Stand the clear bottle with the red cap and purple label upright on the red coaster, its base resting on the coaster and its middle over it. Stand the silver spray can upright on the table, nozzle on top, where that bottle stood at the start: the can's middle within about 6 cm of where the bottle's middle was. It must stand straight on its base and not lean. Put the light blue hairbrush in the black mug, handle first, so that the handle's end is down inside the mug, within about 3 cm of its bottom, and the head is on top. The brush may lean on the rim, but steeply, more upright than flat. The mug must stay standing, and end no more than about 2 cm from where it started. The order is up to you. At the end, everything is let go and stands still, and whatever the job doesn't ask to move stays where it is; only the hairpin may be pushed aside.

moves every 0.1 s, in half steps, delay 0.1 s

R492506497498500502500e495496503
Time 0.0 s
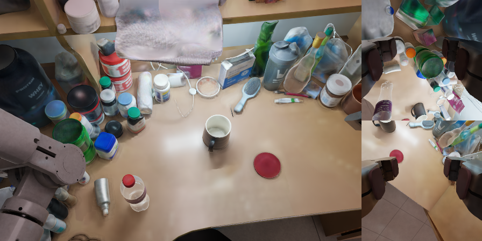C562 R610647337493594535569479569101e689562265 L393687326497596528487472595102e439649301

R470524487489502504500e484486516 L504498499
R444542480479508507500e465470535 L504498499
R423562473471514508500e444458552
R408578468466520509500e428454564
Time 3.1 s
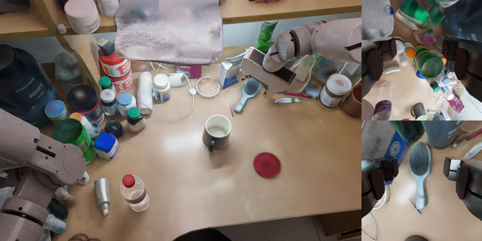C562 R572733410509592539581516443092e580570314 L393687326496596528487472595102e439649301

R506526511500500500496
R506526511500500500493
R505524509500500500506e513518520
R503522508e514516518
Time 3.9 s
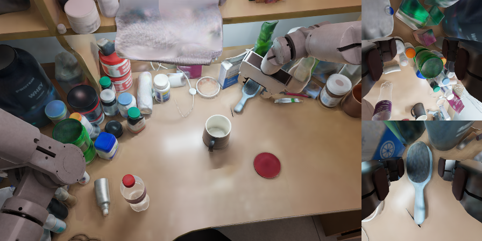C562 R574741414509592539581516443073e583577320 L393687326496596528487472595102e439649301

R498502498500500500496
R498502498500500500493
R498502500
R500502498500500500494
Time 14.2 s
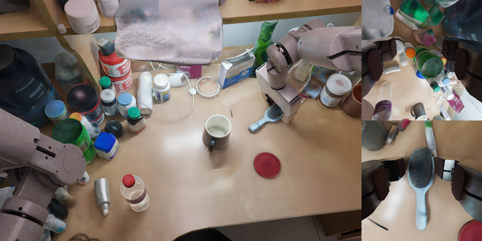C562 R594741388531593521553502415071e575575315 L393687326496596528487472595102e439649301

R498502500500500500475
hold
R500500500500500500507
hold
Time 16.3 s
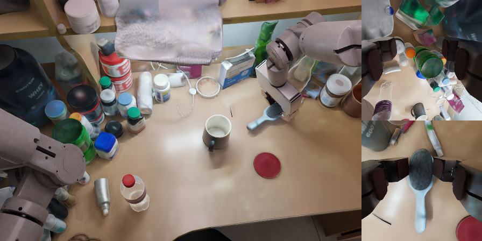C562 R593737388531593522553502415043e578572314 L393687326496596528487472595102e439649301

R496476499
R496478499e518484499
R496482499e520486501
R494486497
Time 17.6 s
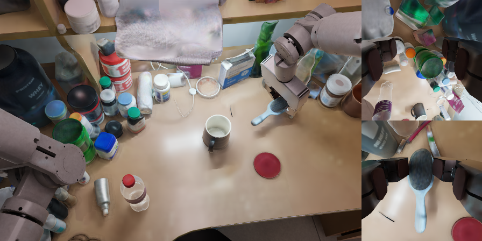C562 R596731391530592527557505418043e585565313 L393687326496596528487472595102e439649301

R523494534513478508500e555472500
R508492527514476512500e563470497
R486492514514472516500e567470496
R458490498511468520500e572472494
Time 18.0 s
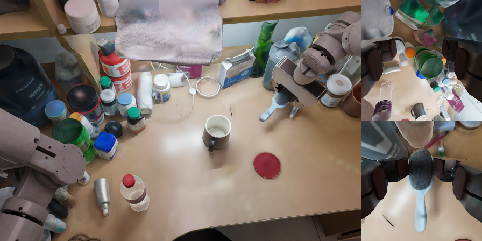C562 R599729398518590540570517431043e597560314 L393687326496596528487472595102e439649301

R432484480511468524500e574472491
R406476464510468530500e574474489
R385468447509466532500e573478486
R374456433507466533500e565480483
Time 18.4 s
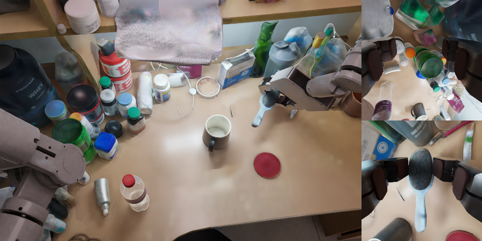C562 R582726393489587548580537453043e612555312 L393687326496596528487472595102e439649301

R383448426505472535500e561482483
R385442427506472531500e555488484
R403444429504478527500e544490486
R427452445503484521500e534494489
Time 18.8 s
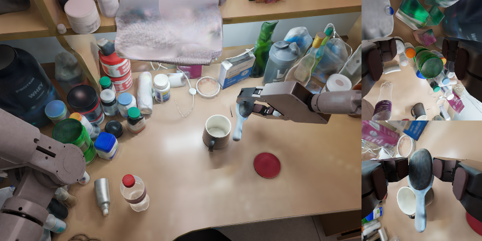C562 R557715377459578546577557472043e623551308 L393687326496596528487472595102e439649301

R460472468500492512500e519496493
R486490488e508498497
hold
hold
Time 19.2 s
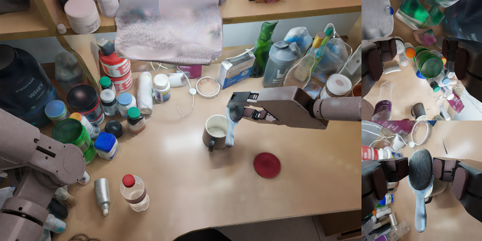C562 R549710372450575544574563477043e627551307 L393687326496596528487472595102e439649301

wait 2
R498500500e498500502
R490500499504494501500e499504506
R480498497508488501500e502510512
R472498496508486503500e504516517
R464498495512482504500e507522521
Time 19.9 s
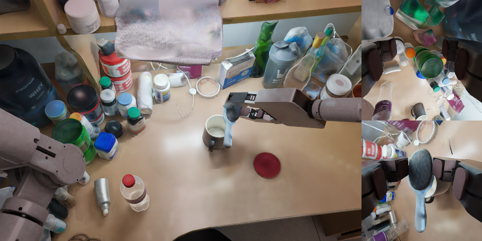C562 R545709371447572544575565484043e628552309 L393687326496596528487472595102e439649301

R458494496516476504500e508528527
R454492493518474505500e510532530
R451488493523472505500e511536532
R451488491525472506500e511542534
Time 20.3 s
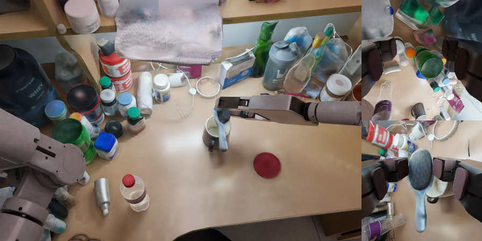C562 R536707370436565542573568507043e629558314 L393687326496596528487472595102e439649301

R453484491527472506500e513546536
R455480491531474509500e513548534
R459476490535474509500e515554537
R465476489535476507500e517554533
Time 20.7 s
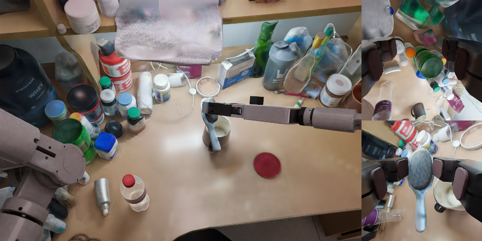C562 R525702368424551540565566538043e632567321 L393687326496596528487472595102e439649301

R471470492537478508500e518554531
R477466493539482508500e516556529
R485466494541486508500e516560527
R491466493541488508500e517560525
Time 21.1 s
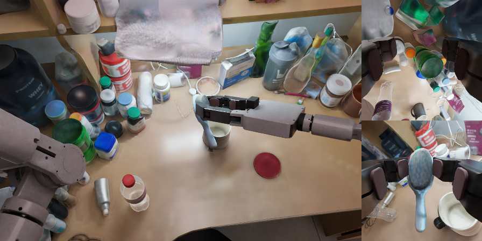C562 R519695366415534541553553566043e636579328 L393687326496596528487472595102e439649301

R501468494540490506500e517556521
R507466497540494506500e518554517
R510466497538498506500e516554514
R515472496534500505500e516550513
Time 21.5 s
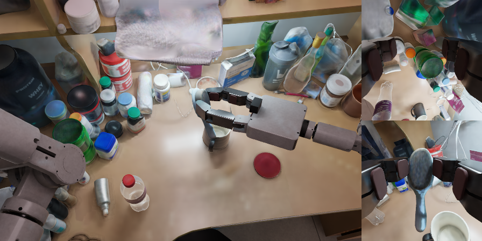C562 R519687365411519542546534582043e639589332 L393687326496596528487472595102e439649301

R518472499532500503500e515546510
R520476499530502502500e513540508
R520478499528504502500e511540506
R519484497522504501500e509534505
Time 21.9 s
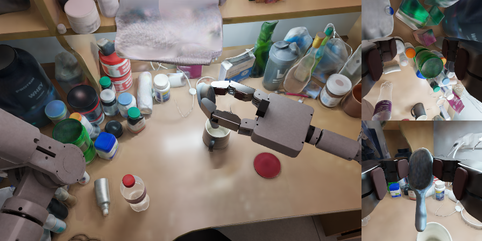C562 R522680365411504546546511588043e642599334 L393687326496596528487472595102e439649301

R516486498516502500500e508524503
R512490500512502500500e506516501
R508494501508502501500e504514503
Re500508502
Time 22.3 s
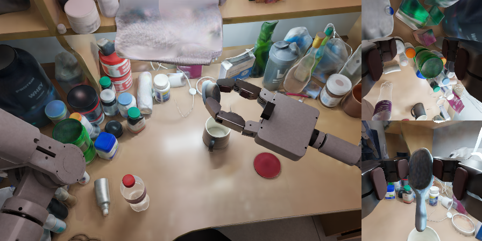C562 R525677364412498547547501588043e644604335 L393687326496596528487472595102e439649301

hold
hold
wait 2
R500506500
R502512500
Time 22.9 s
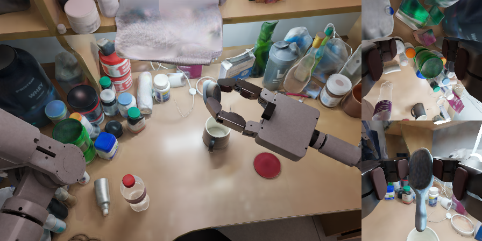C562 R526676364412497548548501588043e644605335 L393687326496596528487472595102e439649301

R504520501
R504526501
R504530501
R504528501
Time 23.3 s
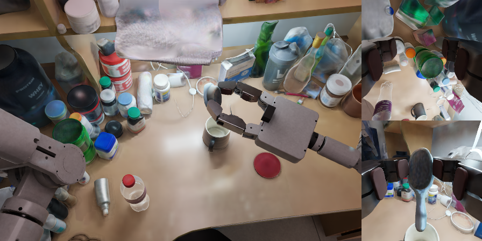C562 R527681365412497548548500588043e643609335 L393687326496596528487472595102e439649301

R504528501
R504528501
R504528501
R504528499
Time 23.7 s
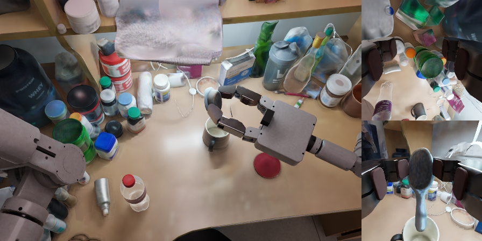C562 R527686365412497548548500588043e642614336 L393687326496596528487472595102e439649301

R502528498
R502528500
R502528500
R502530498
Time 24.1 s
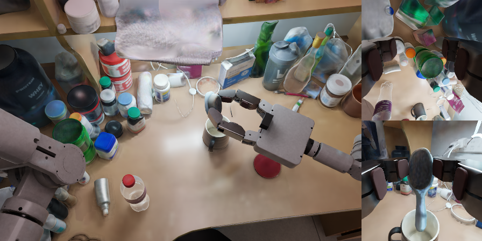C562 R528692365412497548548500588043e641620337 L393687326496596528487472595102e439649301

R502530498
R503528496
R502516498
R500516498
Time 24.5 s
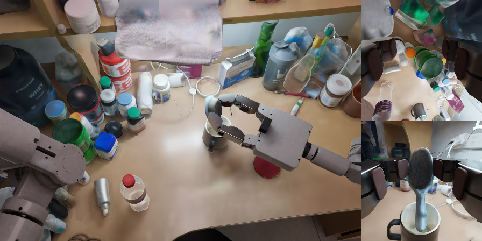C562 R529698365412497548548500588043e641625337 L393687326496596528487472595102e439649301

R500518500
R500518498
R500516498
R502516498
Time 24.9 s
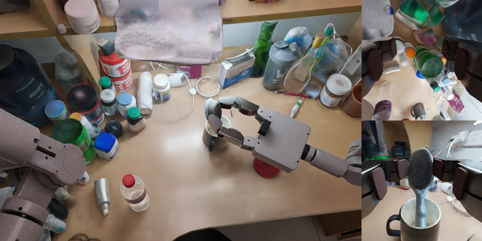C562 R529701365412497548548500588043e640628337 L393687326496596528487472595102e439649301

R502514500
R500512500
R500512498
R500512498
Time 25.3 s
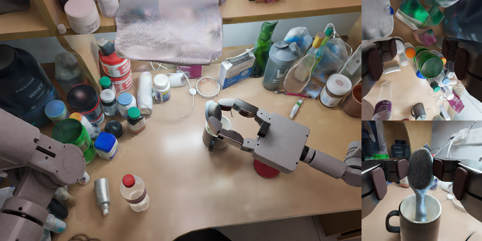C562 R529704365412497548548500588043e639631337 L393687326496596528487472595102e439649301

R500510500
R500508500
R500508500
R500508498
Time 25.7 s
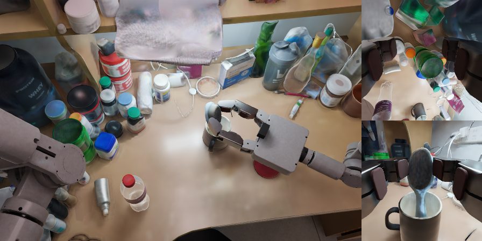C562 R530706364412497548548500588043e639633336 L393687326496596528487472595102e439649301

R500508498
R500506500
R500506500
R500506500
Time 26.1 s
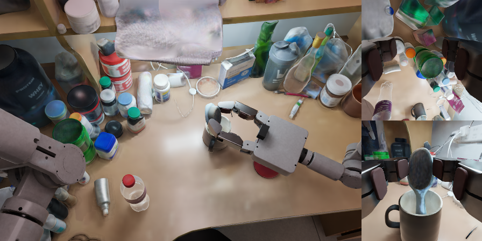C562 R530708364412497548548500588043e639634336 L393687326496596528487472595102e439649301

R500504500
R500504500
R500504500
R500506500
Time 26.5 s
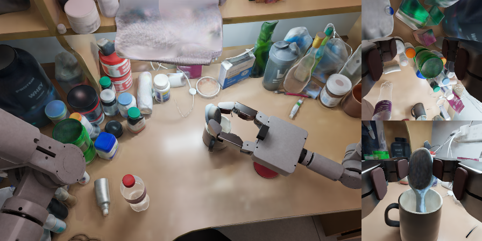C562 R530709364412497548548500588043e639635336 L393687326496596528487472595102e439649301

R500504500
R498504500
R498504500
R500506500
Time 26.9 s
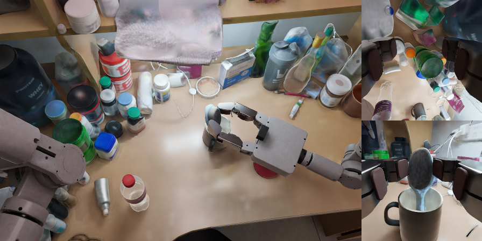C562 R530709364412497548548500588043e638636336 L393687326496596528487472595102e439649301

R500506500
hold
hold
hold
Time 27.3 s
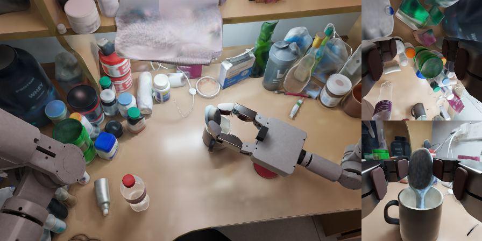C562 R530710364412497548548500588043e638637336 L393687326496596528487472595102e439649301

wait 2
R502500498500500500521
R502500498500500500521
R504500499500500500524
R507500497500500500517
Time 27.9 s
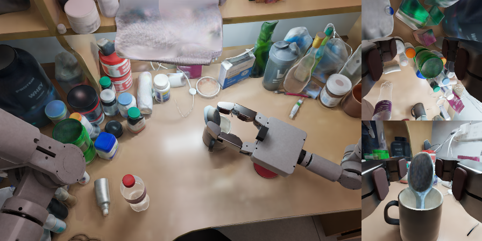C562 R530710364412497548548500588068e638637336 L393687326496596528487472595102e439649301

R511498494500500500507
R513498492
R518498490
R522496489
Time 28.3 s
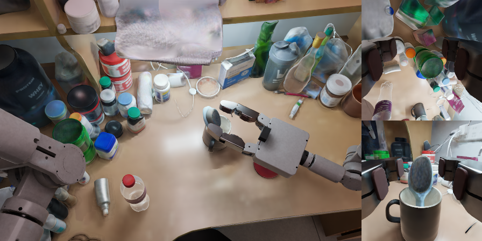C562 R532710363412497548548500588081e639637336 L393687326496596528487472595102e439649301

R515496492
R515496492
R520496491
R517498492
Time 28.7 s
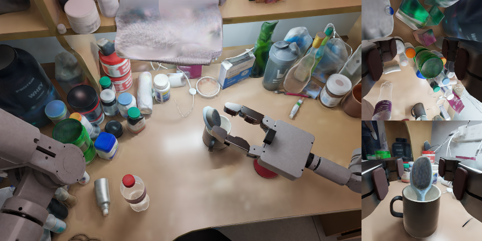C562 R535709361412497548548501588081e642637335 L393687326496596528487472595102e439649301

R513496492500500500488
R515494492500500500488
R515494494500500500505
R511498496
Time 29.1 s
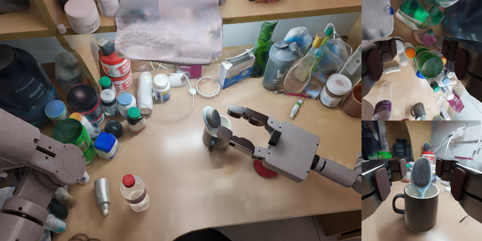C562 R538708359412497548548501588070e643636335 L393687326496596528487472595102e439649301

R509498495500500500478
R511496496500500500477
R511494496500500500506
R511496496
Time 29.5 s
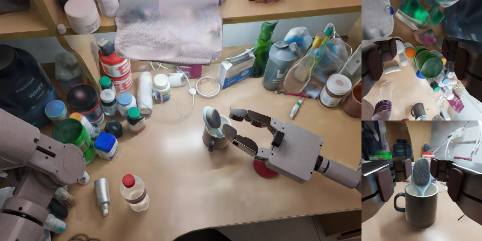C562 R540708358412497547547501588048e645636334 L393687326496596528487472595102e439649301

R509496495
R507496495500500498479
R507498497500500498478
R507496497
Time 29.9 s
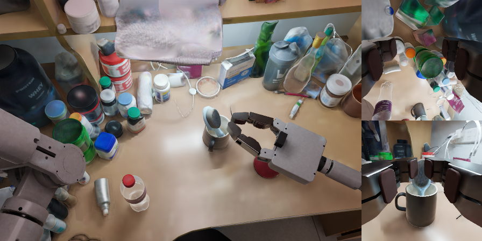C562 R542707358412497547547501588025e646635334 L393687326496596528487472595102e439649301

R507498497
R507498497
R505498497
R504498499
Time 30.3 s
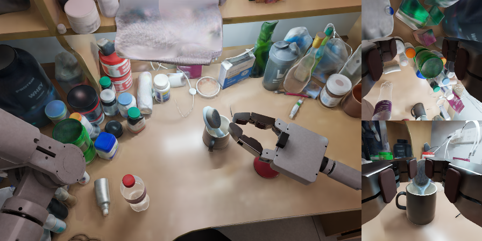C562 R543706357412498547547501588026e647634334 L393687326496596528487472595102e439649301

R504498499
R507498497
R504498499
R504498499500500500488
